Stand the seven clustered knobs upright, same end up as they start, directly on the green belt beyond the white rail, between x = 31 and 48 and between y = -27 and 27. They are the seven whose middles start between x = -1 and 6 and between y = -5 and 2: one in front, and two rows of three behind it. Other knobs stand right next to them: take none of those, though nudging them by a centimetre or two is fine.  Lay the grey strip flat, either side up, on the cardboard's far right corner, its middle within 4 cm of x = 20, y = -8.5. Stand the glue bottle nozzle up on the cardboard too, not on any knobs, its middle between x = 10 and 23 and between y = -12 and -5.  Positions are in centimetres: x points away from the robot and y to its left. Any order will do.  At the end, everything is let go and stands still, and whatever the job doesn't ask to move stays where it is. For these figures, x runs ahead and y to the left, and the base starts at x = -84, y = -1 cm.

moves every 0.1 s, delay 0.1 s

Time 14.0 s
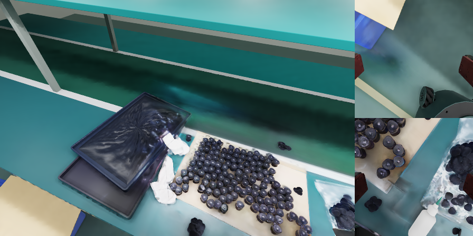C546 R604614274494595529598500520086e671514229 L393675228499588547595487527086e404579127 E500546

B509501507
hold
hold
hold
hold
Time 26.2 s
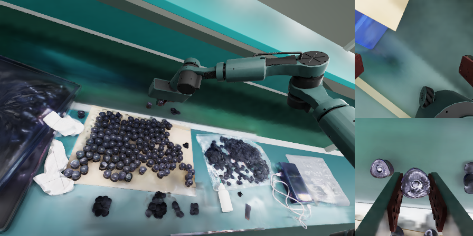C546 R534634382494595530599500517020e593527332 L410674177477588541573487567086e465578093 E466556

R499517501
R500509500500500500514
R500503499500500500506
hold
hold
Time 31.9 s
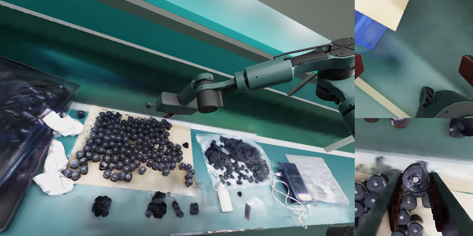C546 R541631368495595529598500518019e598516329 L410674177477588541573487567086e465578093 E466556

R501516542
R501529526
R500526510
R500518501
R499509500500500500514
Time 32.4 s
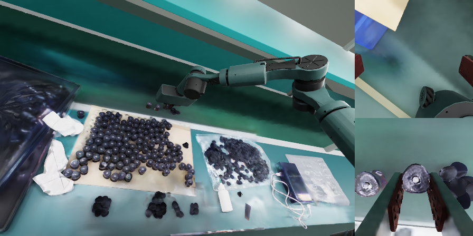C546 R543641385495596529599500517019e596528332 L410674177477588541573487567086e465578093 E466556

R500503499500500500507
hold
hold
hold
hold
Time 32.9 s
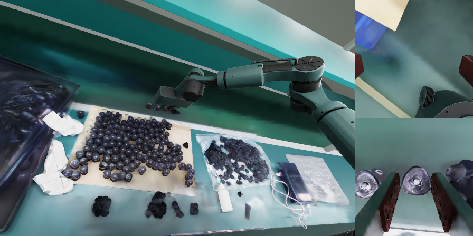C546 R543643385495596529599500517027e596528332 L410674177477588541573487567086e465578093 E466556

R501491497
R501483494
R504478475500497500500
R509477457500493499500
R512486447501487499500
R512494443501484500500
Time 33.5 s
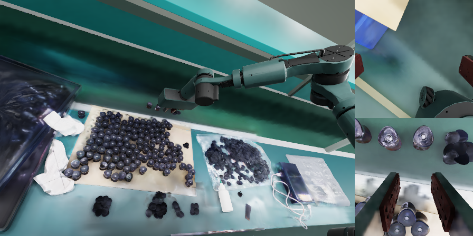C546 R544633371492595529597500525026e602518330 L410674177477588541573487567086e465578093 E466556

R514498440500481500500
R513498441500480500500
R513498441500482500500
R512498441500484500500
R512498441500489500500
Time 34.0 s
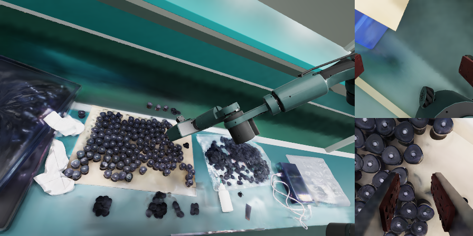C546 R550632342484595526585500553026e613511326 L410674177477588541573487567086e465578093 E466556

R513498441500494500500
R511502448e506520506
R508505455e498525509
R504510474
R500513492
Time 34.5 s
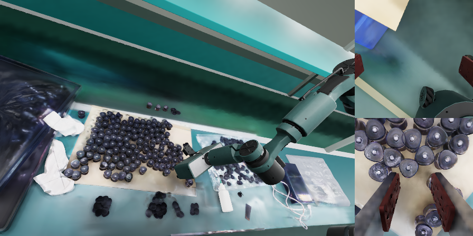C546 R556632313481595525579499562026e617519328 L410674177477588541573487567086e465578093 E466556

R500507499
hold
hold
hold
R500505498
R500510496
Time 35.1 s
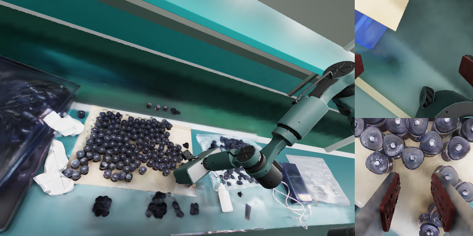C546 R556636310481595524578500562026e615523329 L410674177477588541573487567086e465578093 E466556

R498514499
R495516505
R493509508
R492502509
R494500507
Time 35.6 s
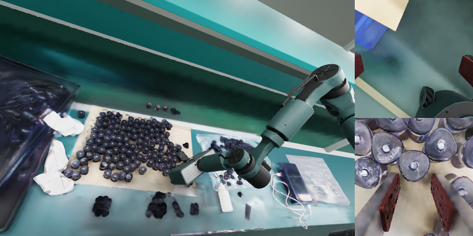C546 R554642312482595524578500562026e612527331 L410674177477588541573487567086e465578093 E466556

R497500504
R499500502500500500483
R499500501500500500483
R499500500500500500490
R500499500500500500490
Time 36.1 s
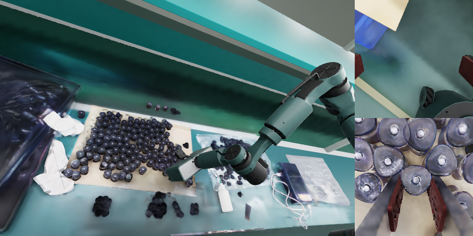C546 R553642313482595524579500562019e611526331 L410674177477588541573487567086e465578093 E466556

R500500500500500500490
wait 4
R502499498
R504498495
R503485497
R502472499
R507474523500504500490
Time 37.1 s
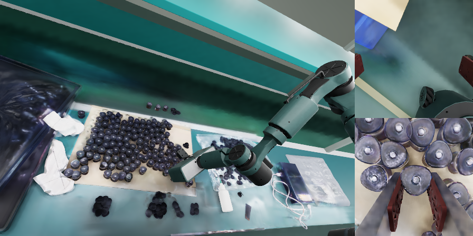C546 R554638312482595524578499562019e613523330 L410674177477588541573487567086e465578093 E466556

R511478548500508500490
R514488561500516501490
R514498564500522501490
R514501565501523500490
R514501563500523500490
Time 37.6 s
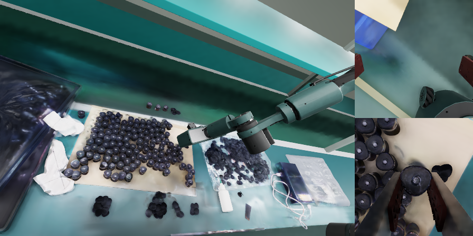C546 R561631339488595527592500540019e622512324 L410674177477588541573487567086e465578093 E466556

R514501563500518500490
R514502563500512500490
R514502563500506500490
R514502563
R510515549
